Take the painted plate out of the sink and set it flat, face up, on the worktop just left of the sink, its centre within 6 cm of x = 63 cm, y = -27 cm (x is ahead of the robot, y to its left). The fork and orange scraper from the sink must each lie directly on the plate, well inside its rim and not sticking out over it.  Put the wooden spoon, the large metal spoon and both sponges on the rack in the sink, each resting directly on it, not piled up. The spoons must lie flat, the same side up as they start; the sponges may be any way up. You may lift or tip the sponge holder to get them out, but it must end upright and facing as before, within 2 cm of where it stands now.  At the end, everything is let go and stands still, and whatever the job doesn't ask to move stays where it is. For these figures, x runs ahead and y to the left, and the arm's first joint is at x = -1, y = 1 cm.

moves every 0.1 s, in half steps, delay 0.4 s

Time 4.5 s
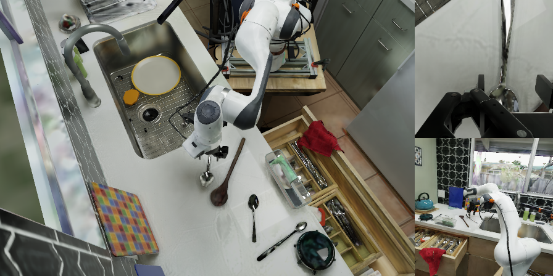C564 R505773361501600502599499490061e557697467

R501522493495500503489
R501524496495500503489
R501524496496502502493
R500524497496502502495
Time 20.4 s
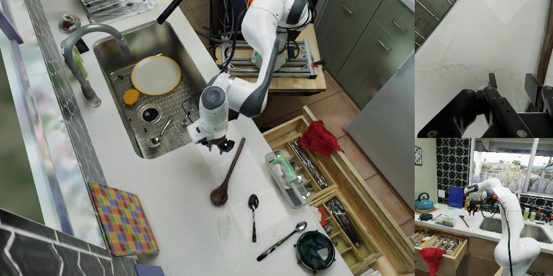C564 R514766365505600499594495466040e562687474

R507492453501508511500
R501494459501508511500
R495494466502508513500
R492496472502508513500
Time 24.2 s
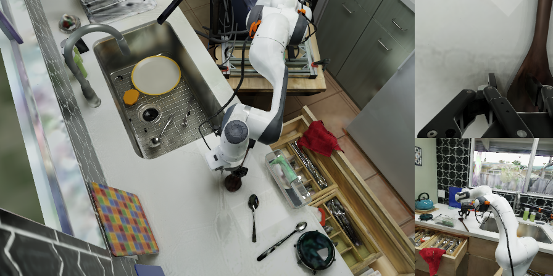C564 R523783349500600500592500461040e564700462

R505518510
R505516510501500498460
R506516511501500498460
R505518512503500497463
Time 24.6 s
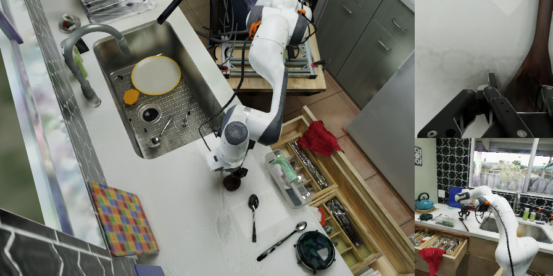C564 R523784349499600500592500461040e564701462

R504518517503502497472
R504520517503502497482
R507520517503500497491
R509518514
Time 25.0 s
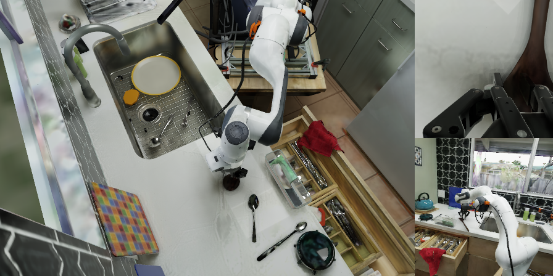C564 R524784348499600499592500461018e564701462

R509518514
R509518514
R509518514
R509516514
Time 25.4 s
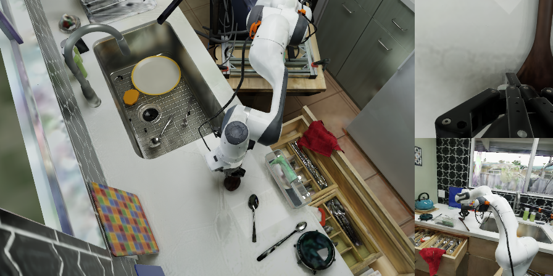C564 R523784348499600499592501461000e564701462

R509516514
R509516514
R509506514
R509494514
R509470514
R509448514
R509432514
R510420516
R510436516504500495500
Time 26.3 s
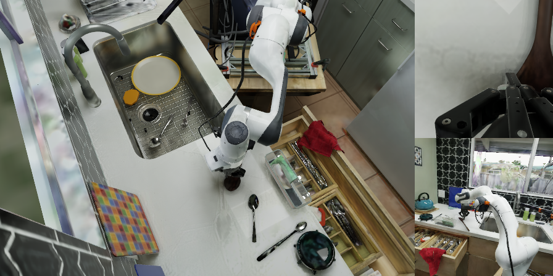C564 R523784348499600499592501461000e564700462

R508456515504500495500
R508476515505500497500
R508486515505500497500
R507488514505500497500
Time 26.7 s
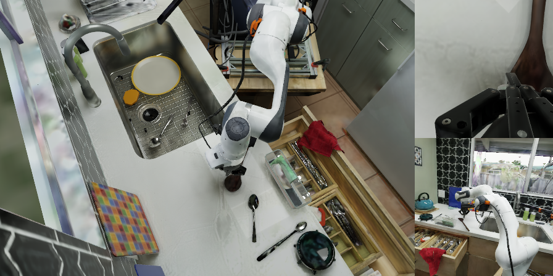C564 R523776348498600498592501461000e565699462

R507488514
R505488510
R503490505
R502492504
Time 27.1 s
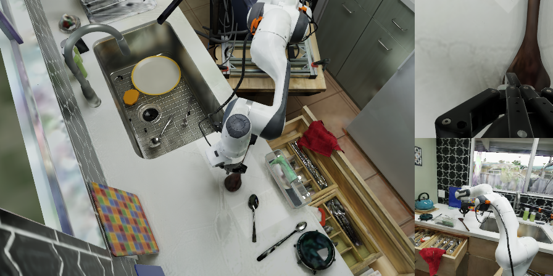C564 R523775349499600499592501461000e565698463

R502496501
hold
hold
hold
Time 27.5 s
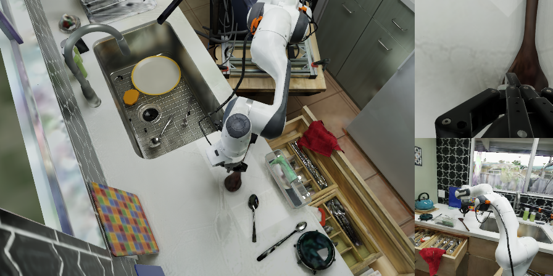C564 R524773350499600500592501461000e565698463

R505482507
R511462512498502499500
R523460525
R535462539
R538476544500500497514
R539488547501498498514
